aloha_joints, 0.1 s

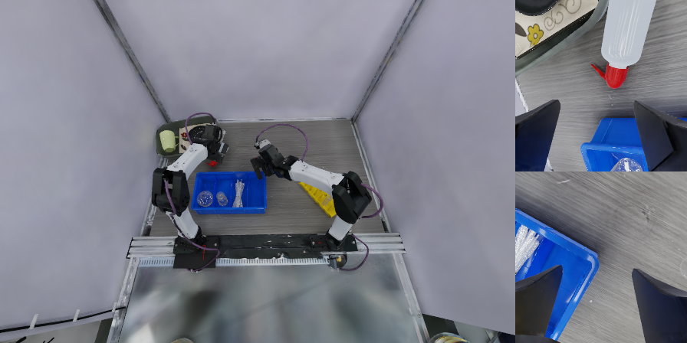R joints 45 98 71 -22 12 13, 328 -14 126, 60 32 -73, 47 -88 0, 82. L joints -13 102 78 -34 -18 11, 417 268 119, 55 19 -82, -22 -91 -36, 84. Camera -165 6 966, 50 2 -87, -1 -100 -3
[-0.229, 1.785, 1.353, -0.594, -0.313, 0.199, 0.97, 0.781, 1.716, 1.243, -0.376, 0.205, 0.220, 0.95]

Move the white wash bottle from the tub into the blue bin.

[-0.291, 1.784, 1.303, -0.447, -0.380, 0.262, 0.97, 0.677, 1.646, 1.161, -0.358, 0.189, 0.182, 0.95]
